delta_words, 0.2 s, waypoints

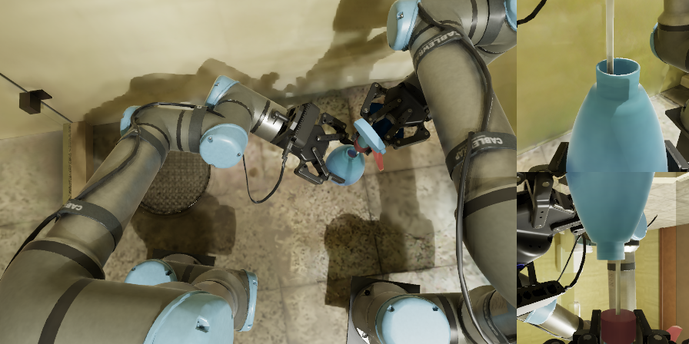R 143 651 214, -76 13 -64, 64 0 -77, 31. L 138 788 211, 85 37 -38, -41 0 -91, 77. Camera 1171, -7 97 24, 100 7 0

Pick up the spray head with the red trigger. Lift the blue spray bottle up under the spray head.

R left 1 down 14 near 1 tipnear 1 close 31 L right 7 up 10 near 3 cw 1 close 40
